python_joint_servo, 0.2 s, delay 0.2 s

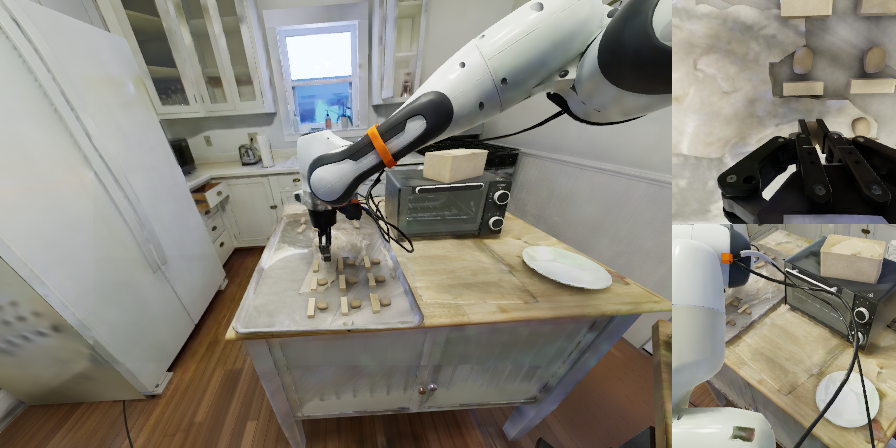R joints 3 55 19 -70 -20 122 -26, 727 203 51, 0 0 -100, -79 61 0, 14. Camera 298 483 428, 71 -53 -47, -63 -78 -7
arm.servo_j([0.046, 0.957, 0.336, -1.222, -0.355, 2.132, -0.459])
arm.gripper.move(0.014)

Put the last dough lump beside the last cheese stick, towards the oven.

arm.servo_j([0.056, 1.025, 0.327, -1.168, -0.362, 2.140, -0.471])
arm.gripper.move(0.000)
